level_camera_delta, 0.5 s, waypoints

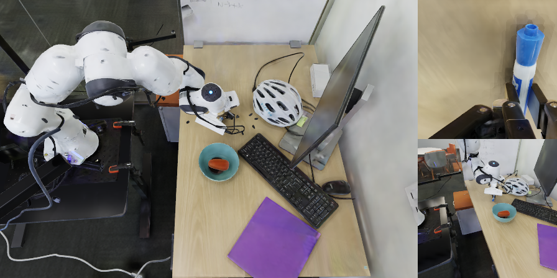R 72 1084 678, 17 94 30, -87 0 50, 16. Camera 1104, 0 89 45, 100 0 0

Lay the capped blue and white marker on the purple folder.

R501413493500502500484
